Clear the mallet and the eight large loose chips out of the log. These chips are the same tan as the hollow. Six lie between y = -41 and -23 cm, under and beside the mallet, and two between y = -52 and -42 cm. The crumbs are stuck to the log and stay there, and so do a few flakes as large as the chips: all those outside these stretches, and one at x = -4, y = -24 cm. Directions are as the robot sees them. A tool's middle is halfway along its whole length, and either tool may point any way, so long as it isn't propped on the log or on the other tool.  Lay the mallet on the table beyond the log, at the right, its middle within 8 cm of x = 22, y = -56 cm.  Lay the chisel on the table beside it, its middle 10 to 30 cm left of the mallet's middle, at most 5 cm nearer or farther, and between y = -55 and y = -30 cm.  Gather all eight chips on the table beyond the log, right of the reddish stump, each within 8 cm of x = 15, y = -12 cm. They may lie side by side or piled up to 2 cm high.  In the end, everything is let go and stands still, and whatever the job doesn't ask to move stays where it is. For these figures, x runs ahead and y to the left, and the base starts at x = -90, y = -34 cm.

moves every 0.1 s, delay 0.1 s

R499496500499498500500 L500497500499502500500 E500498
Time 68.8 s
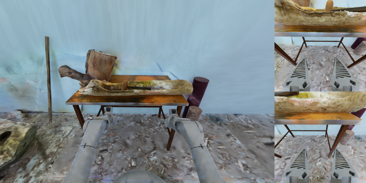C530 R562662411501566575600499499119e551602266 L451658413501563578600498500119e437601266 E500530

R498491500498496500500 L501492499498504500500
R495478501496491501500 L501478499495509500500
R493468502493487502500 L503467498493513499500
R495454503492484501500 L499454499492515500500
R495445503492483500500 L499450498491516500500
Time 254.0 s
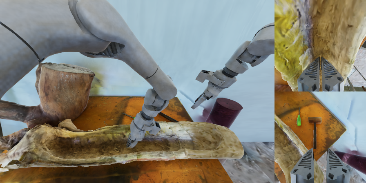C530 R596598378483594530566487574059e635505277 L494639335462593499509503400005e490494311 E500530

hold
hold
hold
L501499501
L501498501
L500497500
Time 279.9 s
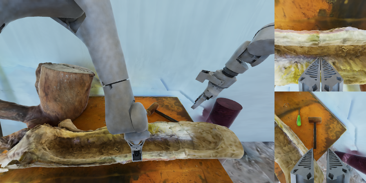C530 R596598378483594530566488574060e635505277 L503635343497588547400501492000e483479306 E500530

hold
hold
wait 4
L499502502502503502500
L498504503504506504500
L498503502503504504500
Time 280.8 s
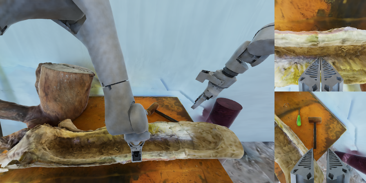C530 R596598378483594530566488574060e635505277 L503636343497588548400499494000e483480306 E500530

L499503500502502502500
L499502502e496511510
L499503501e493511512
L496504499
L497503499
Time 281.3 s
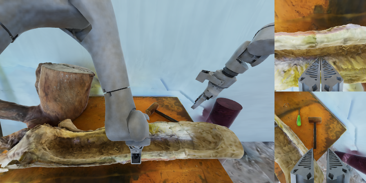C530 R596598378483594530566488574060e635505277 L503637344496586551400497497000e485483308 E500530

L498502500
Le497506506
Le497506506
L497501500
L497501500
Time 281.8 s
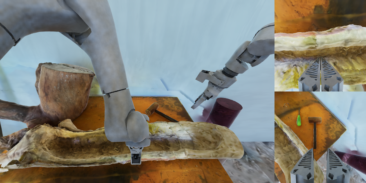C530 R596598378483594530566488574060e635505277 L503637344496586550400497497000e484485310 E500530

hold
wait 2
L498501499501500500500
L497502499
L498502499
L501502500
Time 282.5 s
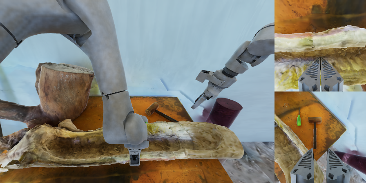C530 R596598378483594530566488574060e635505277 L501638343496586551400497497000e484486310 E500530

L502502500e496506506
L502502500e494507507
L500502499499499500500
L500502497498500500500
L502503496497500499500
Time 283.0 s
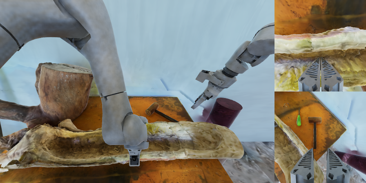C530 R596598378483594530566488574060e635505277 L501639343495586551400496496000e482487312 E500530

L503502497497500498500
L503502497497501498500
L503502496496501498500e486498505
L503502495496501499500e487499505
L502501494497500499500
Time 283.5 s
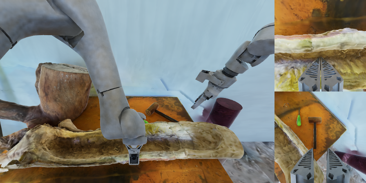C530 R596598378483594530566488574060e635505277 L501639342497588547400498496000e478486313 E500530

L501501493497500500500
L501502493497501500500
L501502493497501501500
L501501493497501502500
L500501493497501502500
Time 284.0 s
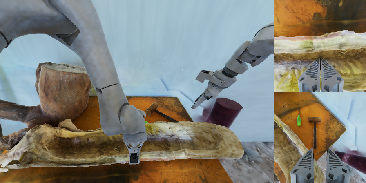C530 R596598378483594530566488574060e635505277 L502639340497590544400498496000e475485313 E500530

L500501493497500501500
L499501494
L499502496
L499502497
L500502497
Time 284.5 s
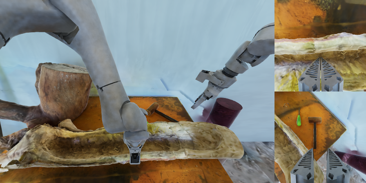C530 R596598378483594530566488574060e635505277 L502639339496591542400497497000e474484313 E500530

L499502497
L499502497
L499502497
L499502497
L499502497
L499502497
L499502497
L499502497
L499502497
L499498497499498501500
L499495498499496501500
L500492499499490500514
L501490501499485500506
L501494502499482500500
L500498502499481500500
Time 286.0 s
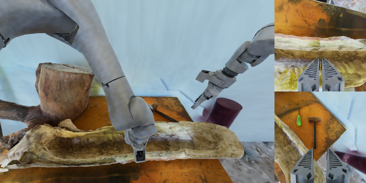C530 R596598378483594530566488574060e635505277 L501636338488592538402495481005e473484313 E500530

L500499501499480500507
L500499501500480500507
L500500500500480500506
L500500499499480500500
L501500499499480500505
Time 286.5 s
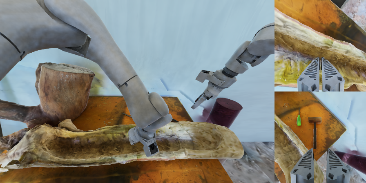C530 R596598378483594530566488574060e635505277 L501635338476592531414495449008e474490316 E500530

L501500500499480500500
L500501499499480500505
L500501499499480500500
L500501499499480500505e510509501
L500501499499480500500e511507499
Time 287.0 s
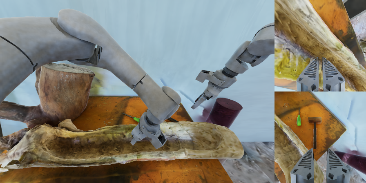C530 R596598378483594530566488574060e635505277 L501635336466593517440493420015e476497319 E500530

L503500502500481500500
L502501501500481501500
L501502498499480501505
L501502498499480500505
L500502498499481500505e509505498
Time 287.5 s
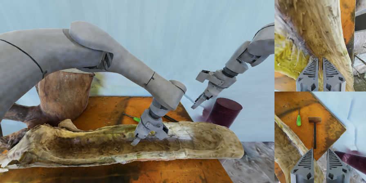C530 R596598378483594530566488574060e635505277 L502635337462592505467492406019e479501319 E500530

L500502499499483500500e514500495
L503500504501488500500
L504500505501493500500
L501500501500497500500
Le504497497
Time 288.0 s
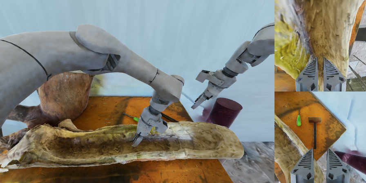C530 R596598378483594530566488574060e635505277 L502635337462592496488491401022e483503318 E500530

Le504497497
L502499503
L502500502
L501500502
hold
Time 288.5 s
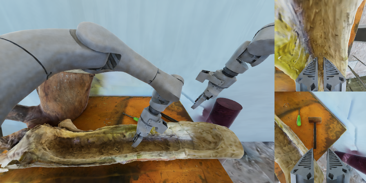C530 R596598378483594530566488574060e635505277 L502635336462592495489490401022e483502318 E500530

hold
hold
L501501500500499500495
L501501499499497500495
L501502497498495500500
L502503496498493501500e515499492
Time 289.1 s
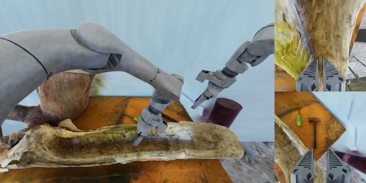C530 R596598378483594530566488574060e635505277 L502635337462592495491491401017e484502317 E500530

L502503496498494501500e517496490
L506500502
L503502501
L501503499
L501504499e508497494
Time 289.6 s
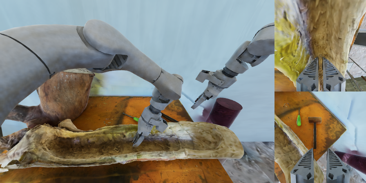C530 R596598378483594530566488574060e635505277 L503637336462592491497489401017e489502315 E500530

L501504498e510496493
L503501502
hold
hold
hold
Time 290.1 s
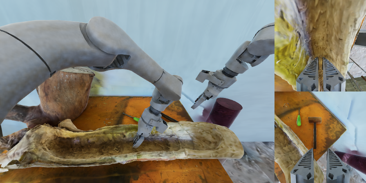C530 R596598378483594530566488574060e635505277 L503638336462592490497489401017e491501313 E500530

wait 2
L500501500
L500502499
L500503499
L500503499
L500502499
L500502499e505498496
L500502499e505497496
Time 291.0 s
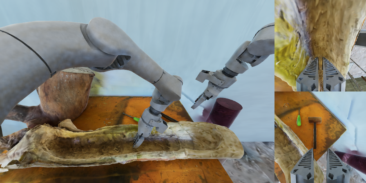C530 R596598378483594530566488574060e635505277 L503638335462592490498488401017e491502313 E500530

L501501501
hold
hold
L500502500
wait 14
L500502500500499499495
L500502500500499500495
L500502501500500500495
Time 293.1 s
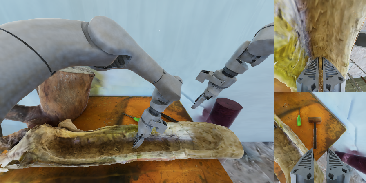C530 R596598378483594530566488574060e635505277 L503639335462592489499488401014e492501313 E500530

L500503502500501500495
L500503502500501500495
L500502504501501500495
L501501503
L500501502
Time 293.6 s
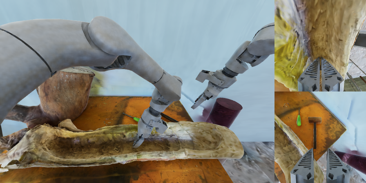C530 R596598378483594530566488574060e635505277 L503639335462592489499488401003e492502313 E500530

L500501502
L500501502501501500509
L499501502
L499501502
hold
hold
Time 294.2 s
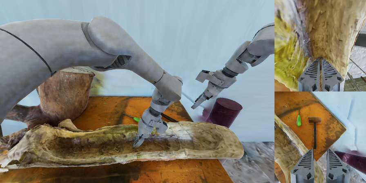C530 R596598378483594530566488574060e635505277 L503639335462592490498489401003e492501313 E500530

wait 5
L499499501
L499498501
L499497501
L499497500
L499495500
L499494500
L499494499
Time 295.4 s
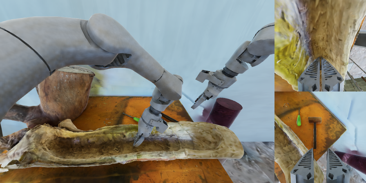C530 R596598378483594530566488574060e635505277 L503637335462592491498489401003e492500312 E500530

L498494499
L498496499e503494496
L498498499e504496496
hold
hold
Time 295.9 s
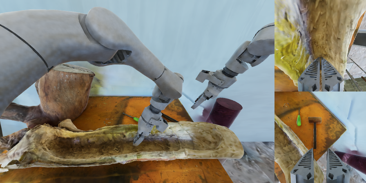C530 R596598378483594530566488574060e635505277 L503636336462592491498489401003e492498311 E500530

hold
hold
hold
hold
hold
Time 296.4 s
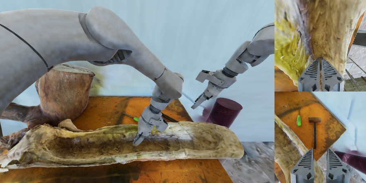C530 R596598378483594530566488574060e635505277 L503635335462592491498489401003e491496311 E500530

hold
L498494500500500499500
L497488500
L493473502501500497500
L490461502501499495500
L483452508502499494500
L479449512503499493500
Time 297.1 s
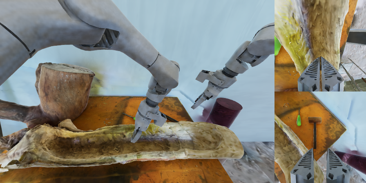C530 R596598378483594530566488574060e635505277 L499622335468594491498489401003e482486310 E500530

L475465518503499493500e462461487
L472481524503499494500e466474491
L473489524502500494500
L473494525502500494500
L473497525502500495500
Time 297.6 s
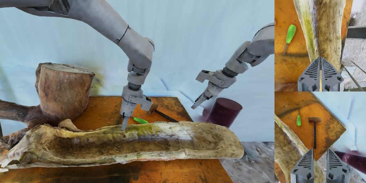C530 R596598378483594530566488574060e635505277 L486612343477597493498493400003e466473307 E500530

L473499525502500495500
L484499515501500497500
L483499515501500496500
L476499521501500496500
L472499525502500495500
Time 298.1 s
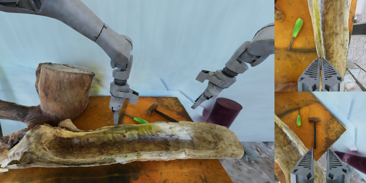C530 R596598378483594530566488574060e635505277 L475612353483598495498495400003e453472307 E500530

L485499517502500497500e478504501
L484501517501500497500e477506502
L475504520501500496500
L470505524502499495500
L483503515501499496500
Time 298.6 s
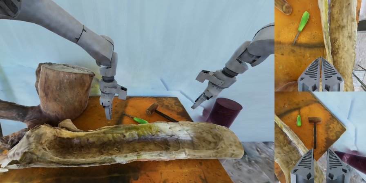C530 R596598378483594530566488574060e635505277 L463612362490599497498497400003e442474307 E500530

L484508515501500497500
L479516518501500497500
L474521519
L484513511
L485516510501500498500e486514505
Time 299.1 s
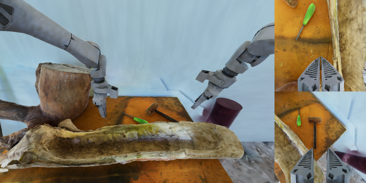C530 R596598378483594530566488574060e635505277 L453618370495600498499498400003e434479309 E500530

L480522513501501497500e483519506
L475527515501500497500
L484518510
L486520508
L485525510501500499500
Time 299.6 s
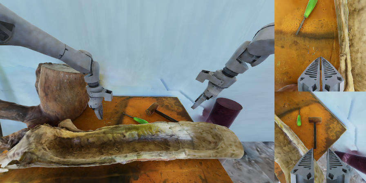C530 R596598378483594530566488574060e635505277 L445626375498600499499499400003e429486312 E500530

L484527510
L489518506500500499500
L494516503e494514504
L496517502
L496518499
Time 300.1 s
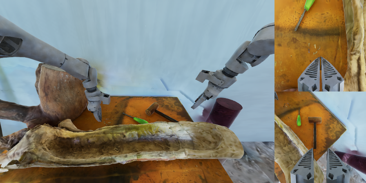C530 R596598378483594530566488574060e635505277 L442635378501600500498500400003e427493315 E500530

L496515501
L497511502
L497508502
L498507502
L498507503
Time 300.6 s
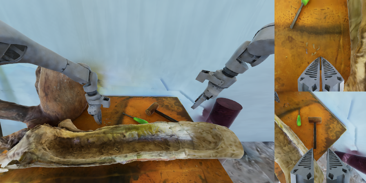C530 R596598378483594530566488574060e635505277 L441641377500600499499499400003e427497316 E500530

L498507502
L499506502
L499506502
L499504503501501500518
L499503503501501500518
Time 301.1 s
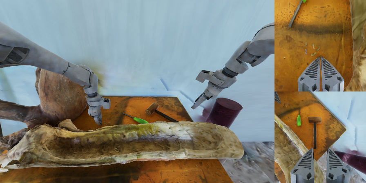C530 R596598378483594530566488574060e635505277 L441643377500600499499499400006e427499317 E500530

L498502502501500500511
L498501502
L498501501
hold
hold
hold
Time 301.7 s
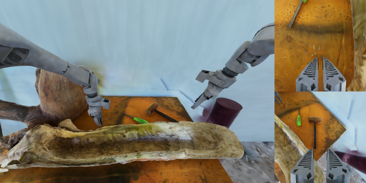C530 R596598378483594530566488574060e635505277 L441644378501600500499500400020e427499317 E500530

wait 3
L500494499500501501500
L500487498500502502500
L501471496500504504500
L502458493500505506500
L510450489500507507500
